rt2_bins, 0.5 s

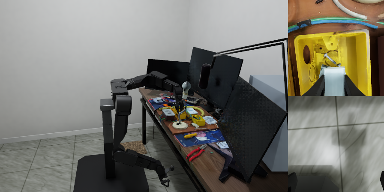R 421 -299 -398, 38 1 -92, 0 -100 -1, 99. L 601 -37 63, 0 -34 -94, -100 1 -1, 22. Base. Camera 0 -1617 815, 17 92 -34, 98 -18 0

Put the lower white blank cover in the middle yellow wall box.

0 128 128 128 128 128 128 3 127 126 127 126 129 128 213 128 128 128
